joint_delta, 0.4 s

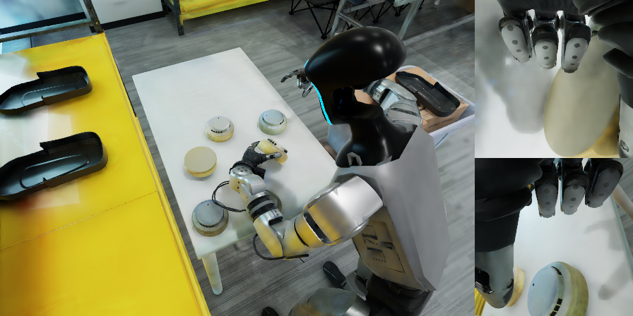R joints -34 -79 -12 27 29 -4 40, 319 -280 81, 14 84 -53, -96 24 12, 82, tips -18 -50 140, -19 -155 136, 1 -81 89, 15 -83 88, 31 -86 81. L joints -56 7 -10 8 7 24 -43, 252 -64 18, -49 -86 -13, 80 -38 -45, 84, tips -19 52 140, -20 158 132, 2 85 88, 16 85 86, 31 91 82. Camera -4 389 660, 39 -46 -79, -76 -65 0

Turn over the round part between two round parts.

R500500500500500500500501t500501500i500500500 L434572443502561517459501t500499500i500500500
